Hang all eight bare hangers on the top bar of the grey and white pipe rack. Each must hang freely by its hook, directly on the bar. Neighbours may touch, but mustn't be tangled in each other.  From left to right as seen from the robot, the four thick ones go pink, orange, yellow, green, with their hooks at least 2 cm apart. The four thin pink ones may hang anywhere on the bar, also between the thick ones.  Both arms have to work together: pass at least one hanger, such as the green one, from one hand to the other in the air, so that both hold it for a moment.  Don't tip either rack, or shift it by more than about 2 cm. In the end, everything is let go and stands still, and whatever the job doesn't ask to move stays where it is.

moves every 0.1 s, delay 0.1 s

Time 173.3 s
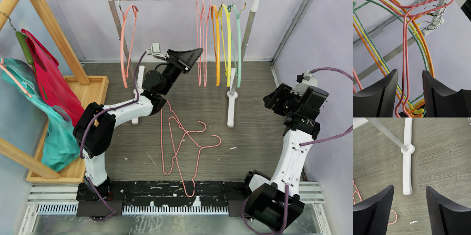C560 R589669369498546589593533485049 L519635398555454569501418443043

L469508478500500503500
L470492476
L474482475505500506500
L481483475506500512500
L488498477503500521500
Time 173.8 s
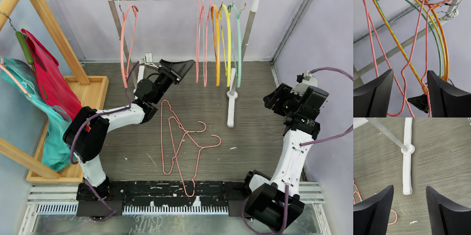C560 R589669369498546589593533485049 L511644394558462571508415448050

L493511481500499527500
L496522484499498530500
L497533484497498532500
L495543481496497533486
L493547478496497533486
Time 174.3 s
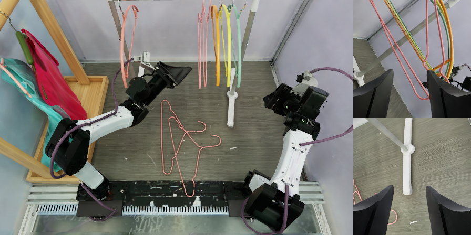C560 R589669369498546589593533485049 L508647388566478572531421447048

L492548474496496532490
L492547472497496531500
L492534480498496524500
L491534481498495524500
L491535482499494525500
